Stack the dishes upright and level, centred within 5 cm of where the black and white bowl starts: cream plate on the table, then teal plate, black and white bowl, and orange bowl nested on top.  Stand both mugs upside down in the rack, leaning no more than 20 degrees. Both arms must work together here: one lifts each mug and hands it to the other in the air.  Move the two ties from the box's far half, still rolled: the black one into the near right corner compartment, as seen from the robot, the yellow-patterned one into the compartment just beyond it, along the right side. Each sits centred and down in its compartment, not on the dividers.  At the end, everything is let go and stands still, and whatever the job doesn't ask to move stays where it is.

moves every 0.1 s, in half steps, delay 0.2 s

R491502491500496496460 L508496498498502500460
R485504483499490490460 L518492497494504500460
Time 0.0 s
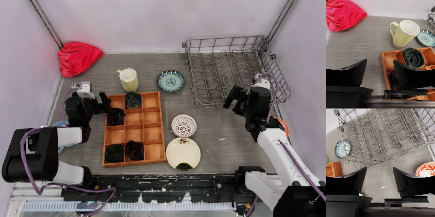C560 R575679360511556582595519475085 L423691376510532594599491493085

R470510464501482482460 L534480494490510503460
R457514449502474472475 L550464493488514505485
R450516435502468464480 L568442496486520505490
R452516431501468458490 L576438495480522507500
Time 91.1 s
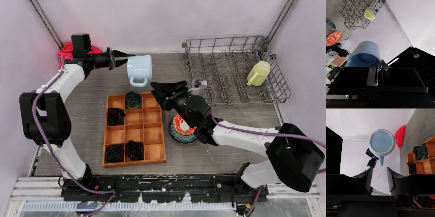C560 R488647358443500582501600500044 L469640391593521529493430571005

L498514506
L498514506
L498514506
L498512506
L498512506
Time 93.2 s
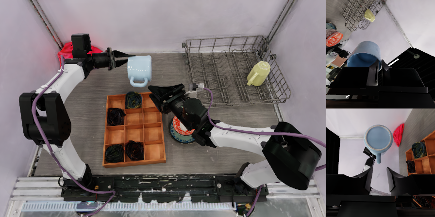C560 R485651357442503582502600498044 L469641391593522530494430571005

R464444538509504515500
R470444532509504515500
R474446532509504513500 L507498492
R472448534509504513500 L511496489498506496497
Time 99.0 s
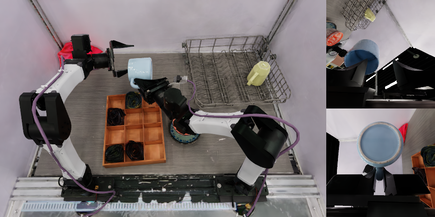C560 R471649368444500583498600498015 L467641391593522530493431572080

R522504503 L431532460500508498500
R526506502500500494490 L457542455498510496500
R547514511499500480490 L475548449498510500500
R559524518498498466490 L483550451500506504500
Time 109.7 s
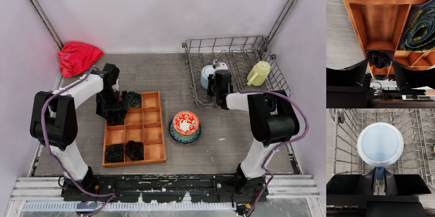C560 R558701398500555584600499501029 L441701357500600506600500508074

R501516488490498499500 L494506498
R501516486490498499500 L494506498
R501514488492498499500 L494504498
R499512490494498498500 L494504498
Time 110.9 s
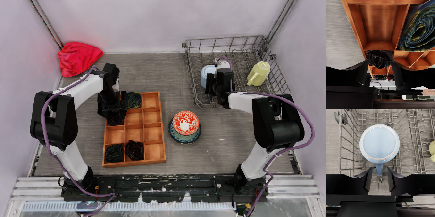C560 R558695396500557582600499501044 L441701357500600506600499508070

R498426494 L494506498
R498424494 L494504498
R498432494 L494504498
R498448492 L494504498
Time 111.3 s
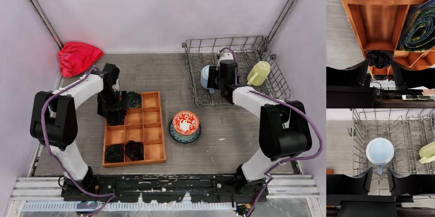C560 R558683396500556583600499501044 L441701357500600506600499508070

R498458492 L494504498
R498464494 L494504498
R496470496 L494504498
R496470498 L494502498
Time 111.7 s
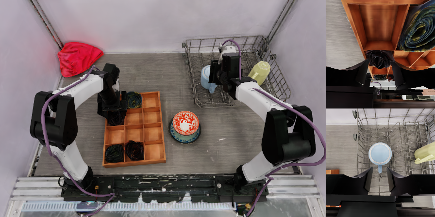C560 R558676396500557582600499501044 L441701357500600506600499508070

R496470498 L494500498
R496466500 L494496498
R496462502 L494494498
R494458504 L494490498
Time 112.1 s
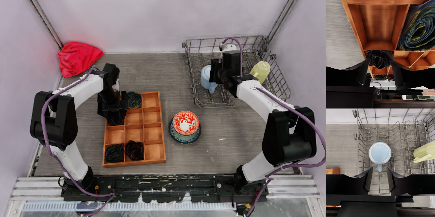C560 R558674395500558581600498501044 L441701357500600506600499508070

R494464504 L494490498
R496472502 L496490498
R496480500 L496490498
R496482500 L494490498
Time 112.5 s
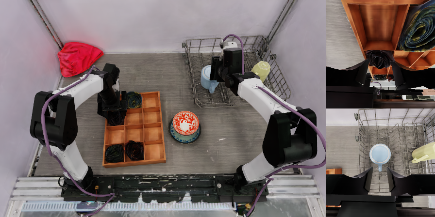C560 R558671395500558582600498501044 L441701357500600506600499508070

R494482502 L494490498
R494482502 L494490498
R496482504 L496490498
R496486504 L496490498
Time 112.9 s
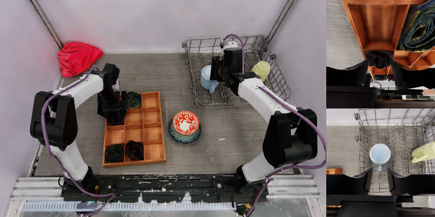C560 R558671395500558581600498501044 L441701357500600506600499508070

R496490504 L494490498
R496494502 L494490498
R496498502 L494490498
L494490498
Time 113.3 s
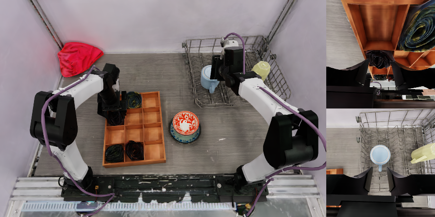C560 R558669395500557582600499501044 L441701357500600506600499508070

L494490498
L494490498
L496490498
L494488498
L494486498
L494488498
L494486498
L494486498
L494488498
L494488498
L494488498
L496488500
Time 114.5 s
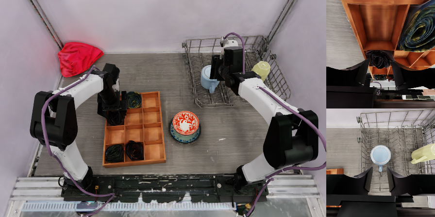C560 R558669395500556583600499501044 L441701357500600506600499508070

L502488502
L504488504
L506490506
L506490506
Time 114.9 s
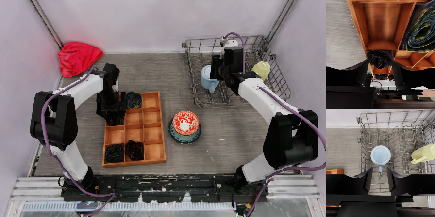C560 R558669395500556583600499501044 L440701356497600505600502508070

L506494506
L506494504
L504496504
L504496502
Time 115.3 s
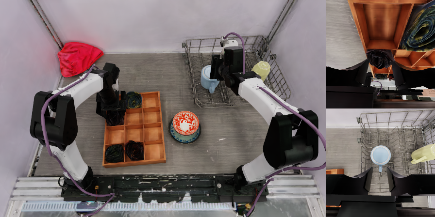C560 R558669395499556583600499501044 L440700357497600505600502508070

L504496502
L504496502
L504496500
L504496500
L504496500
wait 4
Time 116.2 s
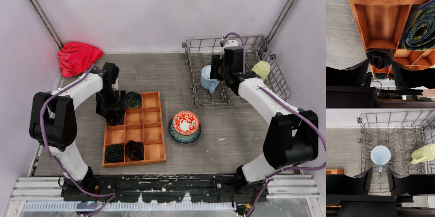C560 R558669395499556583600499501044 L440699357498600506600502508070

L504504500
L508504501
L508510501500502498500
L506516502
L504522502
L502528502
L500528500
L500534500
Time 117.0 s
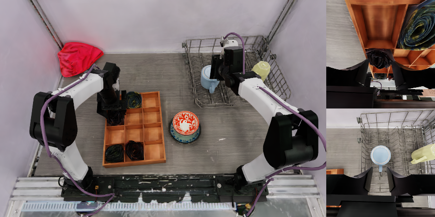C560 R558669396499556583600499502044 L441699357499600507600501508070

L500536500
L500536500
L498534500
L498532500
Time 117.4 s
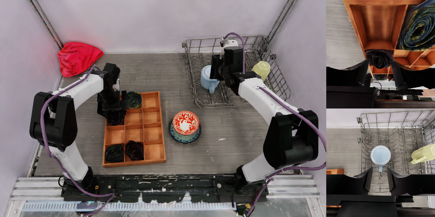C560 R558669396499556583600499502044 L441700357499600507600500508070

L498530498
L498530498
L498530498
L498528498
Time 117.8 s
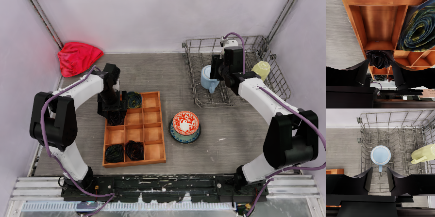C560 R558669396499556583600499502044 L441700357499600508600500508070

L498528498
L498528498
L498528498
L498528498
L498528498
L498528498
L498528498
L498528498
L498528498
L496508498
L494490498
L496490496
L496490498
L496490498
L496490498
L496490498
L496490498
L496492500
L496494500
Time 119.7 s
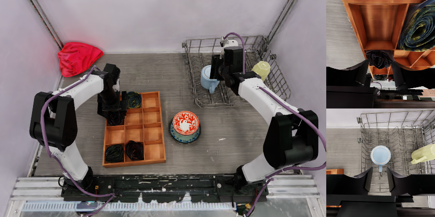C560 R558669396499556583600499502044 L441700357499600507600500508070

L496498498
hold
hold
hold
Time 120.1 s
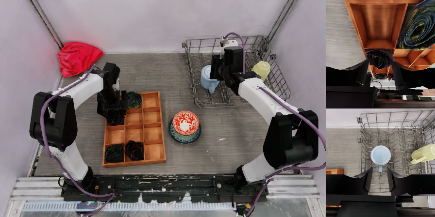C560 R558669396499556583600499502044 L441699357499600506600501508070

hold
L498502502
L494502502
L496502502
L496502502
L496502502
L496502502
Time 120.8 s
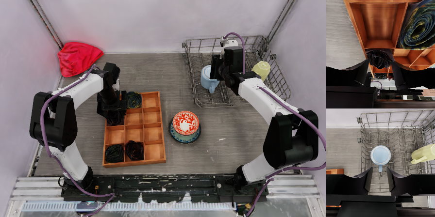C560 R558669396499556583600499502044 L441699356499600506600501507070

L496502502
L496502502
L498502502
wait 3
L500508502
L500514502
L500514502
L500520500
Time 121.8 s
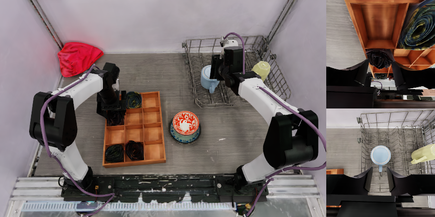C560 R558669396499556583600499502044 L440699357499600506600501507070

L500524500
L500522498
L500526498
L498528498
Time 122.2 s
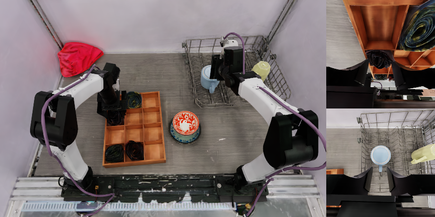C560 R558669396499556583600499502044 L441700357499600506600501507070

L498526498
L500524498
L500522498
L500522498
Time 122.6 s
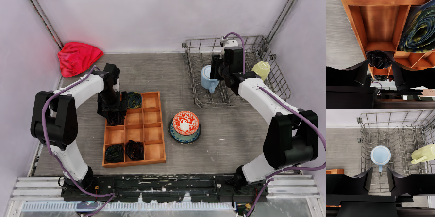C560 R558669396499556583600499502044 L441701357499600506600501507070

L500522498
L500522498
L500520498
L500516498
L500512496
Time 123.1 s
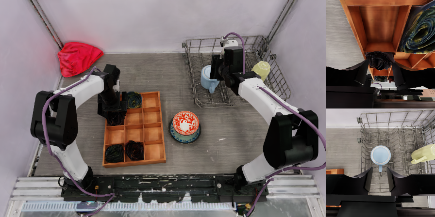C560 R558669396499556583600499502044 L440702357499600507600500507070

L500508496
L500508496
L500506496
L500506496
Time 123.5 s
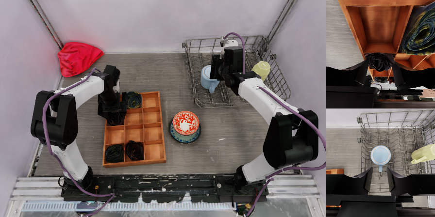C560 R558669396499556583600499502044 L440703357499600507600500507070

L500506496
L502506496
L502506496
L500506496
L500506496
L500506496
L500506496
L500506496498498500460
L502506496498498500460
L502506496498498500460
L500506496498498500460
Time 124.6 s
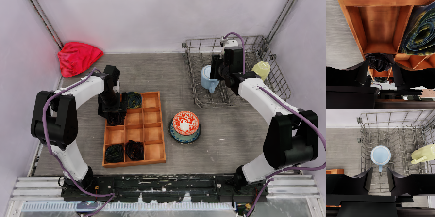C560 R558669396499556583600499502044 L440703357499600507600500507069

L500506496498498500460
L500506496
L500506496
L500490498
L500472500
L500452500
L500432500
L500414500
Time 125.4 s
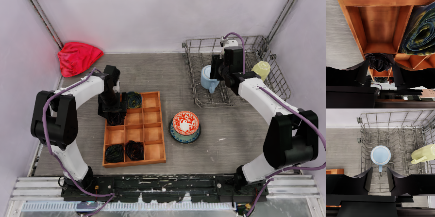C560 R558669396499556583600499502044 L440703357499600507600500507069

L500402500
L500390500
L500380498
L507380492508498498490
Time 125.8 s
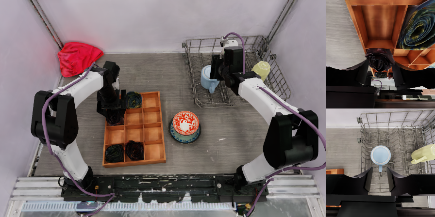C560 R558669396499556583600499502044 L440698357499600504600501507069

L517384483512498497490
L538398462516500495490
L554408438516498495490
L568420428516498495490
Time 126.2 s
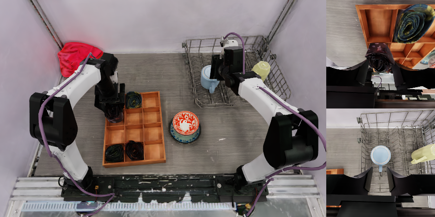C560 R558669396499556583600499502044 L441688359499600506600500507069

L569440418512496495490
L563454418510492497490
L563462420510492497490
L546462439512490497490
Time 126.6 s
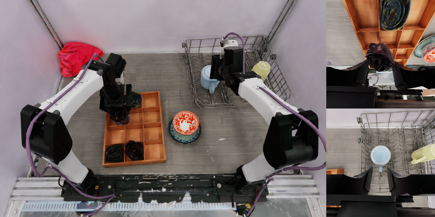C560 R558669396499556583600499502044 L452680350503599513600497504069

L547464445516490497490
L549466447518488495490
L558470436518490497490
L549470447516492495490
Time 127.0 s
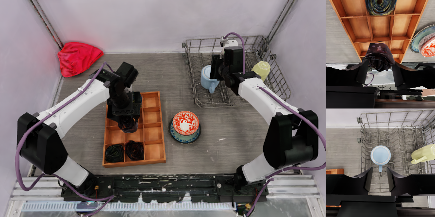C560 R558669396499556583600499502044 L461679341504599515600496503069

L547474451516490495490
L547480453518488495490
L555484444520488495490
L547480453518490493490
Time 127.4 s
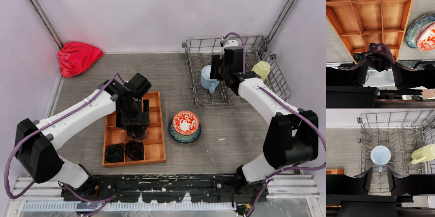C560 R558669396499556583600499502044 L470680333505598519600495502069

L540482463518488493490
L530482474518486493490
L528486474516488493490
L528486472514492493490
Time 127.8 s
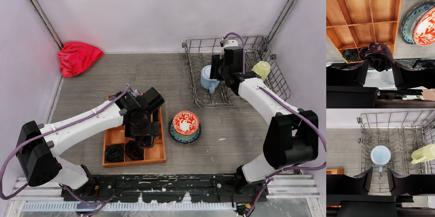C560 R558669396499556583600499502044 L479682325506597523600494502069

L523484481514490493490
L515480487514490495490
L507484492512492495490
L504488494510492497490
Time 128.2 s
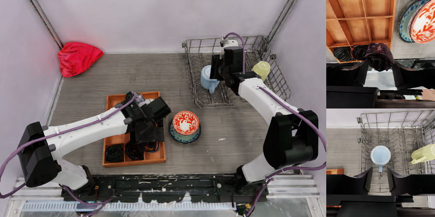C560 R558669396499556583600499502044 L483684321507596526600492503069

L500492494510494497490
L502492494508494498490
L504494494508496498490
L502490496508496498490
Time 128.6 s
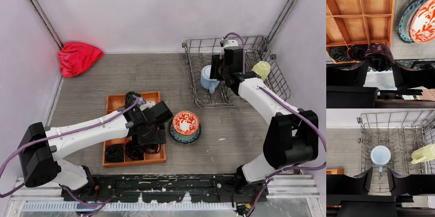C560 R558669396499556583600499502044 L485685319507596528600491504069

L500486498508496498490
L498482498508496499490
L496480500508496499490
L496480500508496499490
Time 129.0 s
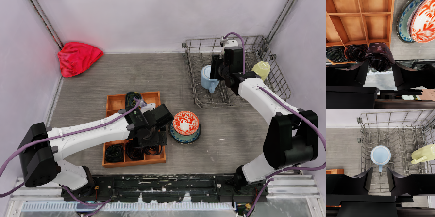C560 R558669396499556583600499502044 L486687319508596528599490504069

L496480498506496500490
L496480498506498500490
L494480498
L494482500
